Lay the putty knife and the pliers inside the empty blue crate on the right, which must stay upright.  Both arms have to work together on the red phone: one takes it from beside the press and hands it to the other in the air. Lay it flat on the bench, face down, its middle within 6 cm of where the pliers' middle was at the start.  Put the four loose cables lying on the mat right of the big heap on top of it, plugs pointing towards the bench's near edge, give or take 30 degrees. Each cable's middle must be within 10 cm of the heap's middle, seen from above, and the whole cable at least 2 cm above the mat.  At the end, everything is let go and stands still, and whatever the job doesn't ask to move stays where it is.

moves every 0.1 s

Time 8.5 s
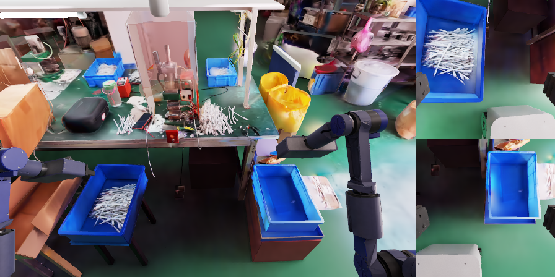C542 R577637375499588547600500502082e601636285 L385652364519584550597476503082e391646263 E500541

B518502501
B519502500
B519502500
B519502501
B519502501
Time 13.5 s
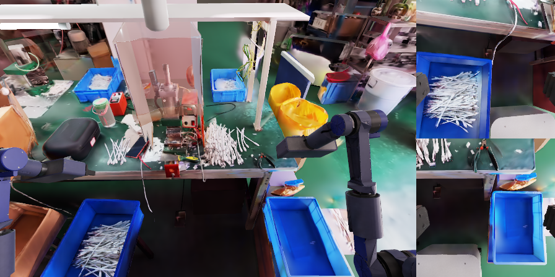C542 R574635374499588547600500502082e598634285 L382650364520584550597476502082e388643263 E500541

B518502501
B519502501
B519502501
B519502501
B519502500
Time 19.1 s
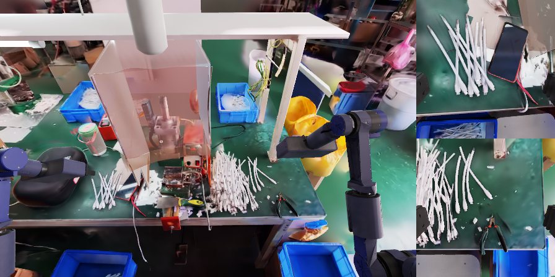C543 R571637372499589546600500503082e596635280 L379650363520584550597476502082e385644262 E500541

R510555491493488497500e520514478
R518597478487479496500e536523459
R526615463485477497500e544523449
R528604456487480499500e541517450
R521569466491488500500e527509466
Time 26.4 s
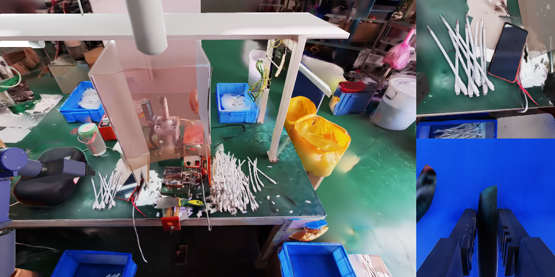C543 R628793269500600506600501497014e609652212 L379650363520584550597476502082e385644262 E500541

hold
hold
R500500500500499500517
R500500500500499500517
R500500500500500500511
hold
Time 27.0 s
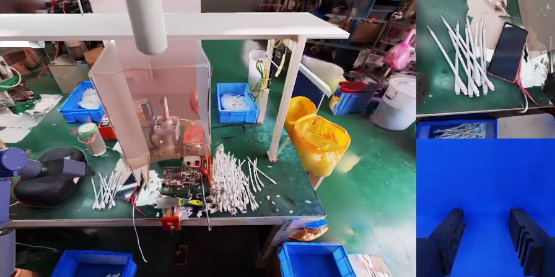C543 R628792269499600506600501498029e609652213 L379650363520584550597476502082e385644262 E500541

hold
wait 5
R499498506e501500502
R496490520501500502500e503500505
R492479540502501504500e505500508
R488468556503501505500e508500513
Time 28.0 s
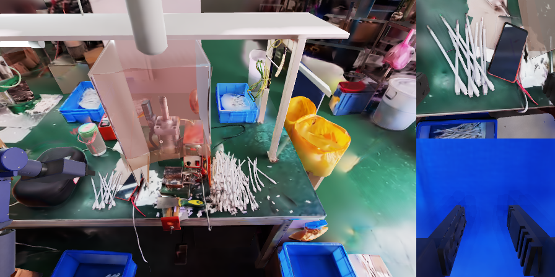C543 R625786280495600508600505497029e610652215 L379650363520584550597476502082e385644262 E500541

R484456567503500505500e511499516
R480445571502500505500e514499519
R476434572502499505500e515498522
R473425567501498505500e516497523
R471418557500498504500e517496524
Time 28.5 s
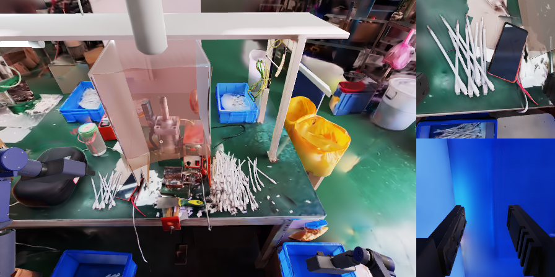C543 R612753316486598510599515497029e618650226 L379650363520584550597476502082e385644262 E500541

R471414546e517495524
R472414533498498499500e517494524
R476416520497498497500e517493525
R480420510498499495500e517492523
R484427500499500494500e515492520
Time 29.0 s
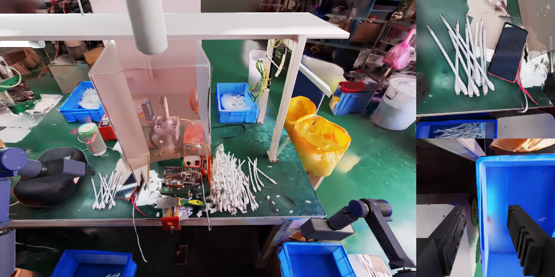C543 R599708328490599507599511497029e626647238 L379650363520584550597476502082e385644262 E500541

R489436494499500494500e514492518
R493447490499500493500e512492516
R496458489499501494500e509493513
R498470491500501496500e507495509
R500483494500500497500e504497505
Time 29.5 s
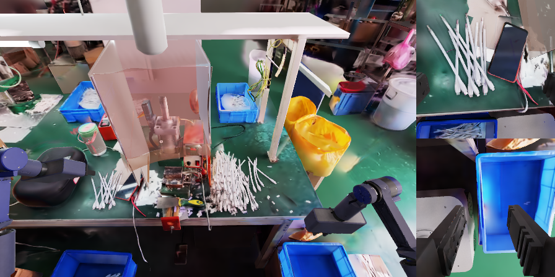C543 R596685323499600506600501495029e631644245 L379650363520584550597476502082e385644262 E500541

R500494497e502499502
hold
hold
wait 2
R500501504501501500500e498500501
R500502514502503501500e494501506
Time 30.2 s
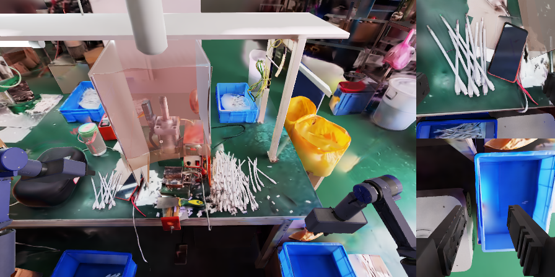C543 R596685323500600506600500495029e630643247 L379650363520584550597476502082e385644262 E500541

R501504527502505501500e488502514
R501506541503506501500e482501522
R499507551505508502500e477501527
R497508557505509502500e472499531
R495508561504508502500e468496537
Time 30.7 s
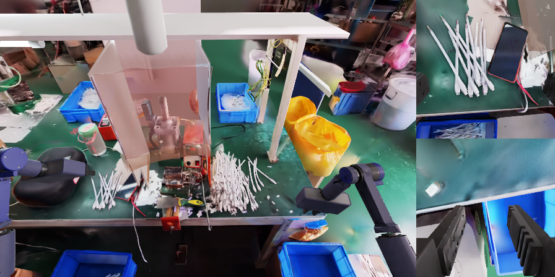C543 R596688345499599512598503482029e621644257 L379650363520584550597476502082e385644262 E500541

R491508564504507502500e465492541
R486508564504506501500e462488542
R480508562503504501500e459484543
R472506558503502501500e458480542
R465504553503500500500e458476540
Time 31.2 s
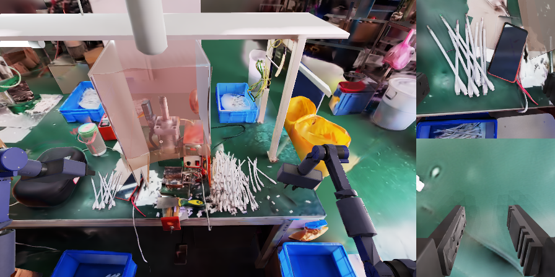C543 R585694380499598519596506473029e598635280 L379650363520584550597476502082e385644262 E500541

R459501547502497499500e459472538
R454498541501495498500e460469536
R451495535502494498500e462467531
R450493528502493498500e466468525
R452493522501492498500e469469521
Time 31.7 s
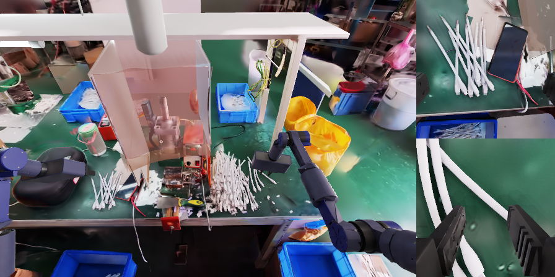C543 R561693398501598521599503483029e579620296 L379650362520584550597476502082e385644262 E500541

R457491517502491498500e473472517
R464492512502493498500e479478511
R473494507501495498500e485482509
R484495504501496499500e491489505
R494498502e496496502
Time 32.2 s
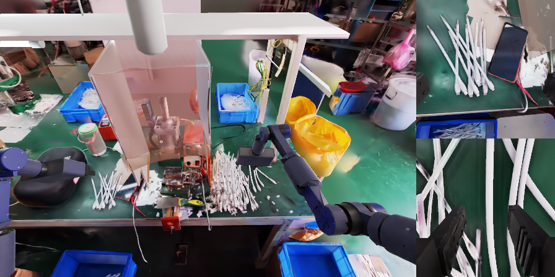C543 R547689402501597524600501494029e570611301 L379650362520584550597476502082e385644262 E500541

hold
hold
hold
hold
R500506501500500500486
R501512503500500500486
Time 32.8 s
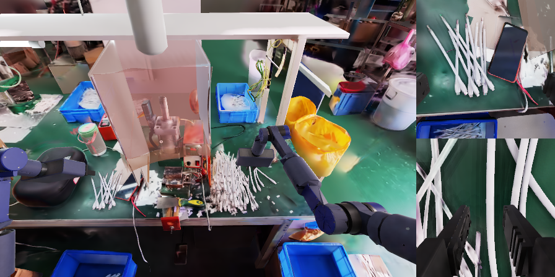C543 R547691403501597524600501494020e570610302 L379650362520584550597476502082e385644262 E500541

R502514503499500500492
R501507503
R500504502
R500507502
R500507502
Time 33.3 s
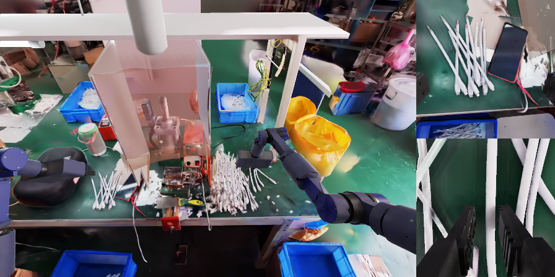C543 R547695404501597523600501495015e570605305 L379650362520584550597476502082e385644262 E500541

R500504502
R500502501500500500484e500500500
R501501500501500500484
R501501499500500500495e501504498
R500503498499500500495e502499501
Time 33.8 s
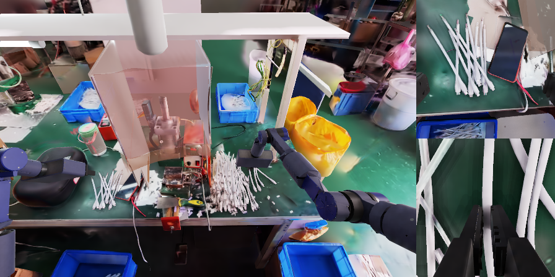C543 R547695405500597524600501494005e570604305 L379650362520584550597476502082e385644262 E500541

R500500500500500500495
R500494500
R500489499
R500487499
R500487499
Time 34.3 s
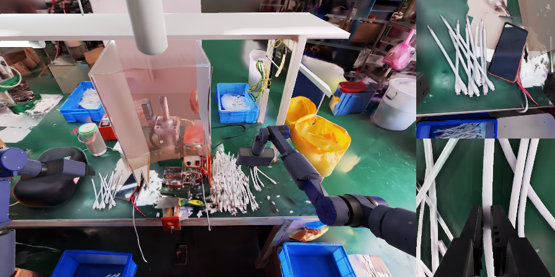C543 R548691405501597524600501494005e570606304 L379650362520584550597476502082e385644262 E500541

R500492500
R500491500
R500487500
R499486500
R499489500
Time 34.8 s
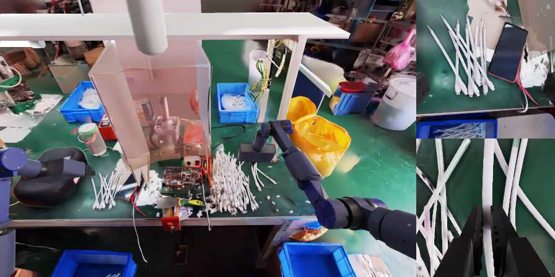C543 R548685405501597524600501494005e570608303 L379650362520584550597476502082e385644262 E500541

R500496499
hold
hold
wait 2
R490501498499499504495e498499501
R465500494497497514495e495498500
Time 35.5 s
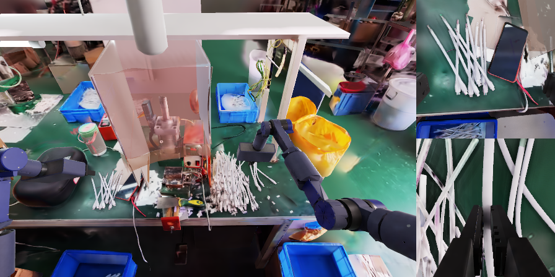C543 R546684405499597524600503495005e569608303 L379650363520584550597476502082e385644262 E500541

R438494490496495525495e491499499
R424485489497494533495e488500497
R426476492498495534495e488500497
R441473497500497529495e490499498
R464479500501499519495e494500498
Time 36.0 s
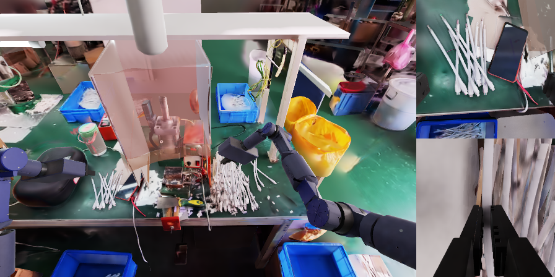C543 R510675400445582516583556504005e564607302 L379650362520584550597476502082e385644262 E500541

R486490501500500508495e497500499
R498499500
hold
hold
hold
R500504500
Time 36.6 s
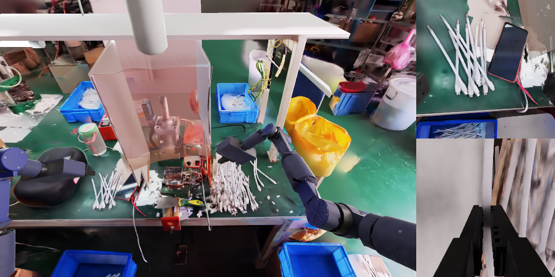C543 R508674399441579516581559503005e564608301 L379650362520584550597476502082e385644262 E500541

R500507500
R500508500
R500505500
R500504500
R501505500
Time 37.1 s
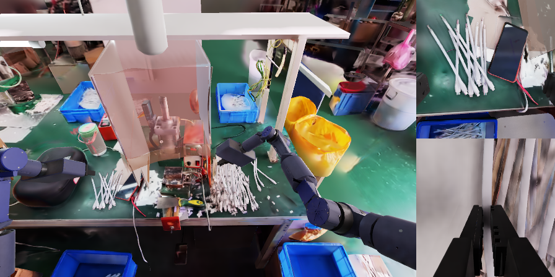C543 R508678399441579515581559504005e564607302 L379650362520584550597476502082e385644262 E500541

R501506500
R500505500
R500504500
R500502500500500500522
R500501500500500500522
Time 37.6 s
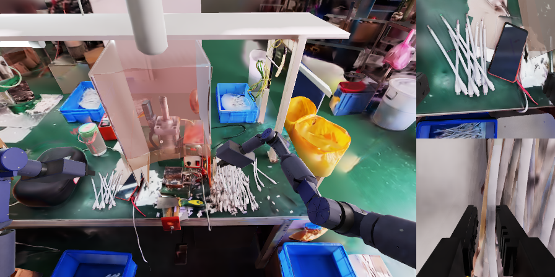C543 R508680399441579515581559503019e564607302 L379650362520584550597476502082e385644262 E500541

R500500500500500500513
hold
hold
hold
R501494499
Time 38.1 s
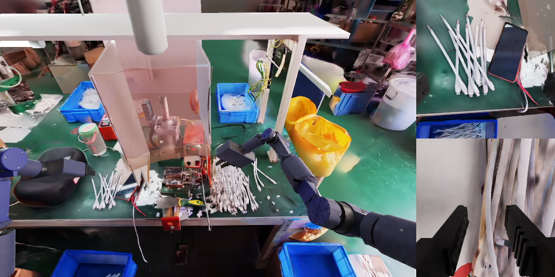C543 R508679399441579516580559503026e564607302 L379650362520584550597476502082e385644262 E500541

R503489499
R503488499
R501494499
hold
hold
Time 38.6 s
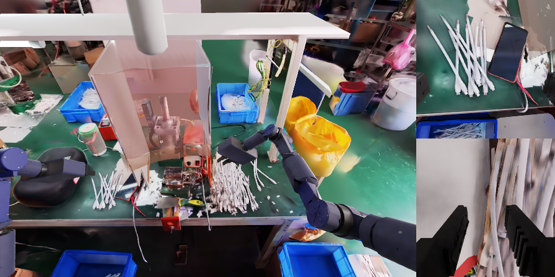C543 R510675400441579516580559504026e565609300 L379650363520584550597476502082e385644262 E500541

hold
R511506495500499496500e502507496
R540521483499495485500e509519489
R570534468498492473500e518530482
R587535456496491466500e524538476
R586527450495491466500e526537473
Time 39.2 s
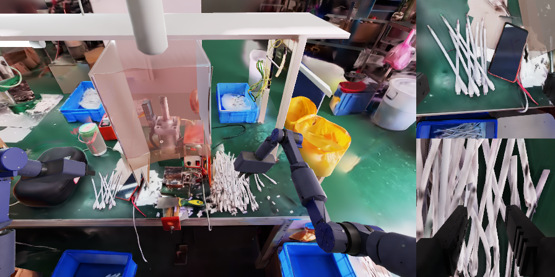C543 R540687385476597508597523513026e571620294 L379650363520584550597476502082e385644262 E500541

R571515455496493471500e523530475
R543507470497496481500e515519483
R516503488499498493500e506507493
R503502497
hold
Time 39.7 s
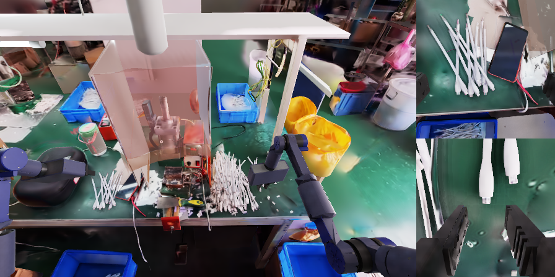C543 R555690375499600505598501517026e577628287 L379650363520584550597476502082e385644262 E500541

hold
hold
R500506501
R499512502
R499514502
R500509501
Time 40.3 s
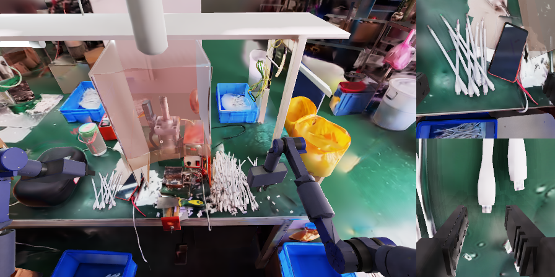C543 R555695375499600504598501517026e577628287 L379650363520584550597476502082e385644262 E500541

R500507500
R500507500
R500507500
R500505501
R501503500
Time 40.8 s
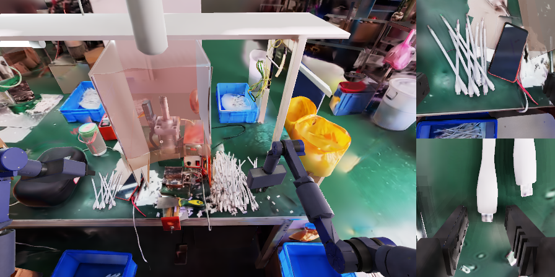C543 R555697376498600504598501517026e577628288 L379650363520584550597476502082e385644262 E500541

hold
R499501504
R498501507
R499501509
R499501509
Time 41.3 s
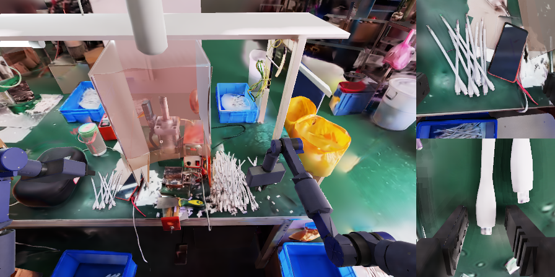C543 R555698378498600504598501517026e577626290 L379650363520584550597476502082e385644262 E500541

R499501506500499500474
R500500502500499500474
R500499499500500500486
R499502497500500500490
R500500499500500500490
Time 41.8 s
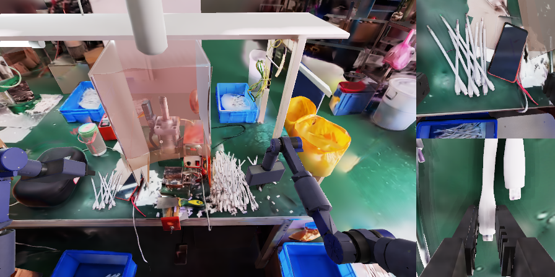C543 R555697380499600505598500518011e576625291 L379650363520584550597476502082e385644262 E500541

R500500500500500500490
R500495500
R500488500
R500486500
R500486500
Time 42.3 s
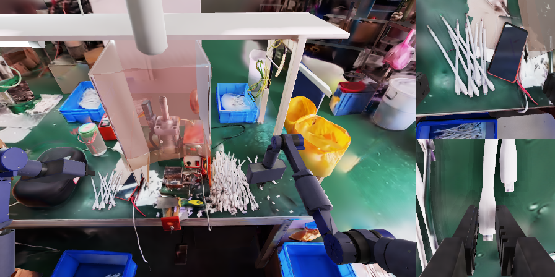C543 R555693379499600505598500518011e576625291 L379650363520584550597476502082e385644262 E500541

R500491500
R500491500
R500488500
R500486500
R500489500
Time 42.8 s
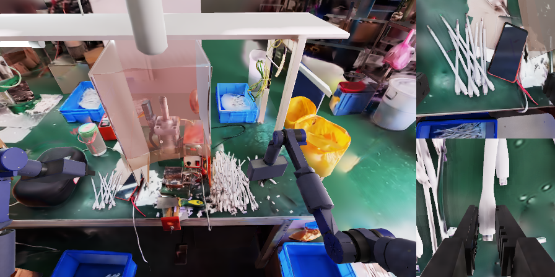C543 R555687379499600505598500518011e576624291 L379650363520584550597476502082e385644262 E500541

R500495500
hold
hold
hold
R487499498499498504490e497498501
R456495494497494515490e488496501
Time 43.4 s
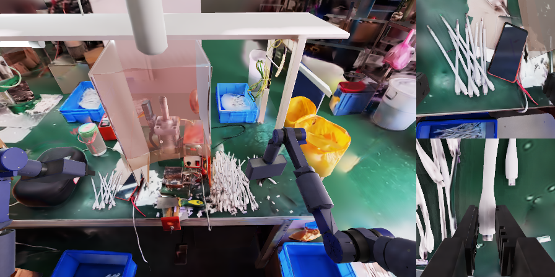C543 R550686378493600504598506521011e575624291 L379650363520584550597476502082e385644262 E500541

R424487489495491527490e479493501
R410477487496490533490e475492500
R419470489498491531490e477493499
R447477492499495520490e485495499
R479490496499498508490e494498500
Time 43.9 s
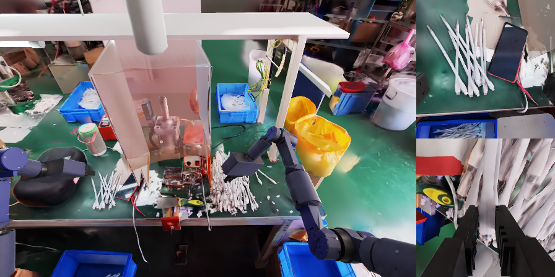C543 R514675373450586494581549533011e565621291 L379650362520584550597476502082e385644262 E500541

R496498499
hold
hold
hold
R501504500
R500507500
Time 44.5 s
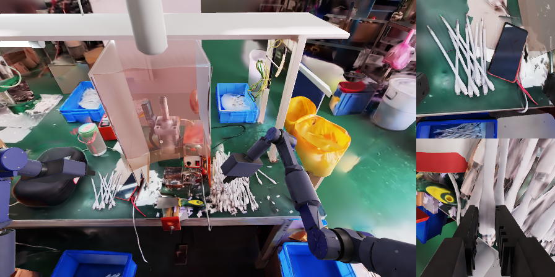C543 R514676372449586493580550533011e565620291 L379650363520584550597476502082e385644262 E500541

R500508500
R500505501
R500505501
R500506500
R501506500
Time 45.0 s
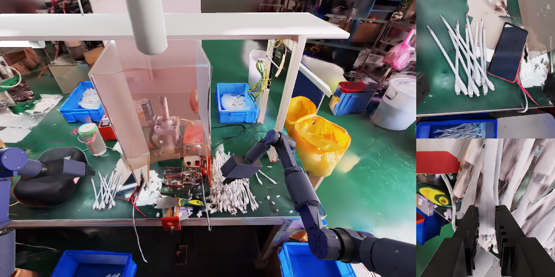C543 R514678373449586493580550533011e565621291 L379650363520584550597476502082e385644262 E500541

R501505500
R500504500
R500502500500500500516
R500501500500500500516
R500501500500501500510
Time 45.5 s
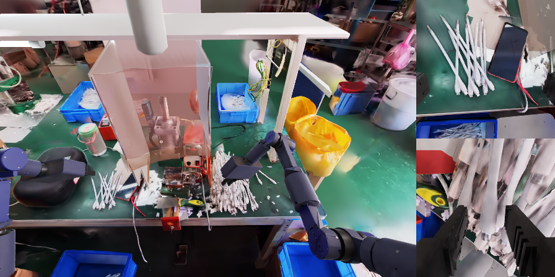C543 R514680373449586493580550533025e565621291 L379650363520584550597476502082e385644262 E500541

hold
hold
hold
R501494500
R503488499
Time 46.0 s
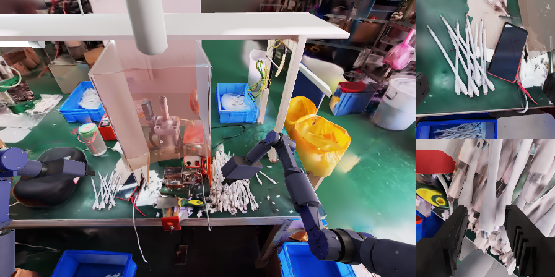C543 R514678373449586494580550532025e565621291 L379650363520584550597476502082e385644262 E500541

R503488498
R502494499
hold
hold
hold
R524513509502501491500e509501503
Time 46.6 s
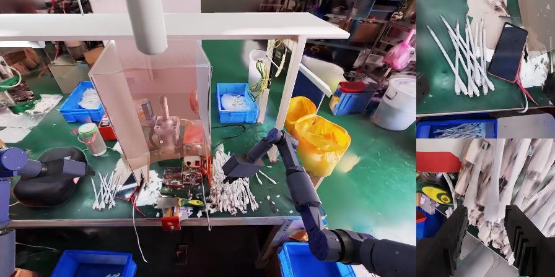C543 R517677373451587494582548532025e567621291 L379650362520584550597476502082e385644262 E500541

R581537529508504471500e530502508
R629545543513505457500e547503511
R613528536511503465500e540501508
R552509516505501485500e518500504
R510501504501500497500
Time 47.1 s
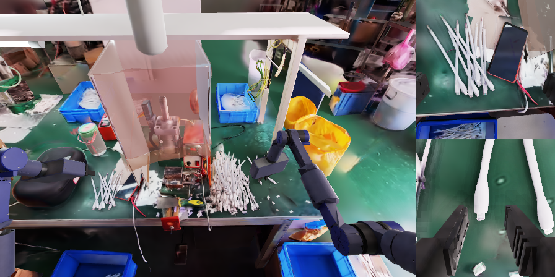C543 R559691387496599510595500531025e581622294 L379650363520584550597476502082e385644262 E500541

hold
hold
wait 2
R498505502501503500500
R496510504501505500500
R495512505501505501500
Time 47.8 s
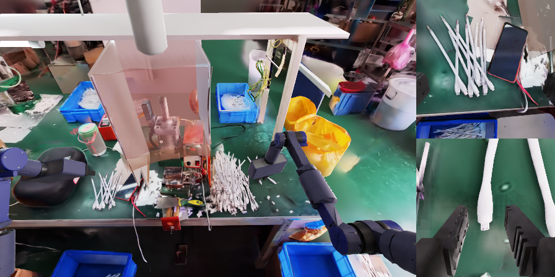C543 R557694388497599511596500526025e580621295 L379650363520584550597476502082e385644262 E500541

R497512503
R499511502
R500509501
R500505501
R500502501500500500474
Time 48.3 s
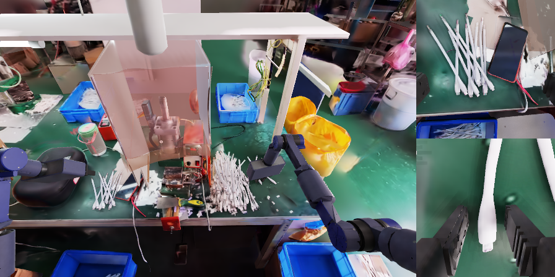C543 R557697390496599512597501524019e579620296 L379650363520584550597476502082e385644262 E500541

R500501500500500499474
R500500500500500500486
R499500500500500500488
R500501500500500500488
R500500500500500500488
R500494500
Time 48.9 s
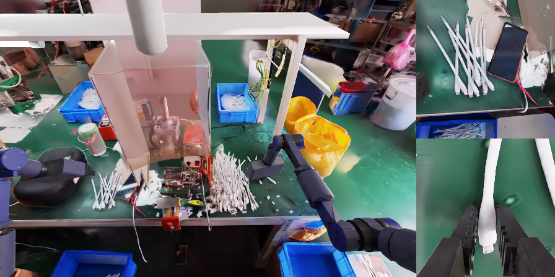C543 R557697390497599512597500524012e579620296 L379650363520584550597476502082e385644262 E500541

R500488500
R500486500
R500486500
R499491500
R499491500
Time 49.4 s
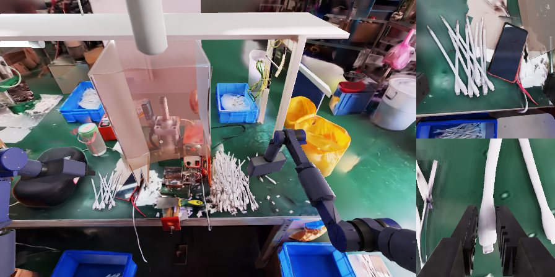C543 R556691390496599512597500524012e579620296 L379650363520584550597476502082e385644262 E500541

R500488500
R500486500
R500489500
R500495501
hold
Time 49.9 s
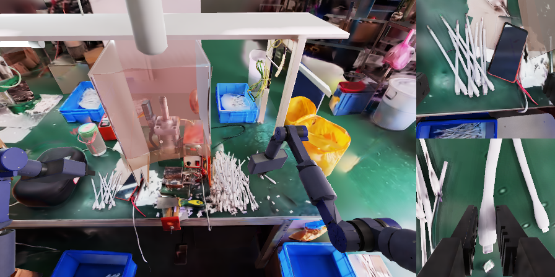C543 R556687390496599512597501525012e579621295 L379650363520584550597476502082e385644262 E500541

hold
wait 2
R486499495499498504490e496502497
R451494484498495514490e487507491
R417484473498491524490e477511484
R405475465497489529490e471513479
